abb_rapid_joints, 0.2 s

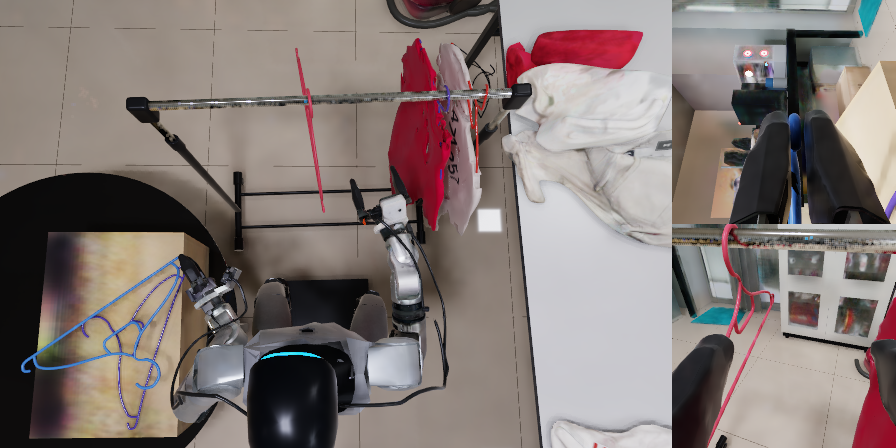R joints -3 -10 -4 -26 16 32 11, 352 -141 908, 95 29 -9, 29 -96 -2, 77. L joints 22 32 -29 -12 39 53 46, 209 276 787, 84 54 -1, 0 -1 -100, 5. Camera 86 -25 1863, 18 -4 -98, -3 -100 3
T_ROB_R: MoveAbsJ [-2.8,-10.2,-3.7,-25.7,16.4,31.9,11.5], vmax, fine, tool0;
T_ROB_R: g_MoveTo 76.6;
T_ROB_L: MoveAbsJ [22.3,32.0,-29.0,-11.6,38.6,52.8,46.0], vmax, fine, tool0;
T_ROB_L: g_MoveTo 5.1;

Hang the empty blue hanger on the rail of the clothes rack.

T_ROB_L: MoveAbsJ [22.3,32.0,-29.0,-11.7,38.7,52.9,46.0], vmax, fine, tool0;
T_ROB_L: g_MoveTo 0.0;
